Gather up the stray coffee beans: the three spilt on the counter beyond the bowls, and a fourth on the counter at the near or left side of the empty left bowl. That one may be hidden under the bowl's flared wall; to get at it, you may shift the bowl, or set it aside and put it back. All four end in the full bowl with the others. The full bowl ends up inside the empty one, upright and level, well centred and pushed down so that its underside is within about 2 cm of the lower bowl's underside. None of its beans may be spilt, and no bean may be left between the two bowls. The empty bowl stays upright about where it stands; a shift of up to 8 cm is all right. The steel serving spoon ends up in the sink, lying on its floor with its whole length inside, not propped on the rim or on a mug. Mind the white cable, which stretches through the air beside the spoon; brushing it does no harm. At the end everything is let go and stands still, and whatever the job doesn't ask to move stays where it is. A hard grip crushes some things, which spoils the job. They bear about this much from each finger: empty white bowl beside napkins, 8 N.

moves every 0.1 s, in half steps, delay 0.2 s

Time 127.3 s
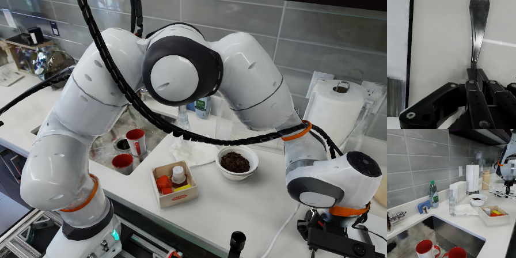C540 R586687339500600500405500531008e493551354

R496500500
R496500500
R496500500
R496500500
R496500500
R496500500
R496500498
R496500498
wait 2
R498468498500508500492
R500434498500516500492
R502416498498530498492
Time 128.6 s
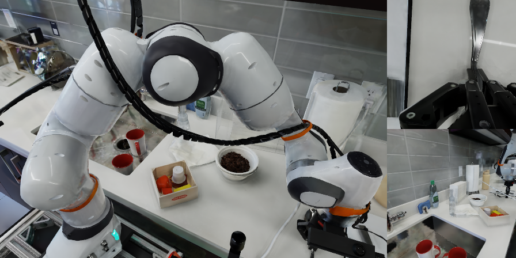C540 R585687339499600500405499531008e492550354

R506402496498540496492
R506376498498532496492
R502360500498522496492
R502342500498510496492
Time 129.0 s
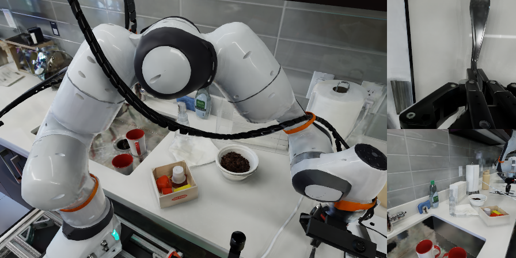C540 R585679339498600501411498545008e489547354

R500330500498506496492
R500370498
R500416498
R500460496
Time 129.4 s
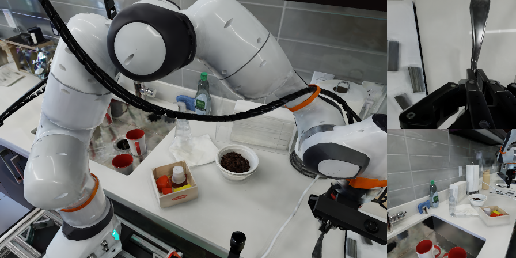C540 R586659339498600501414498551008e482540353

R500486496
R502494496
R502494498
R504494498
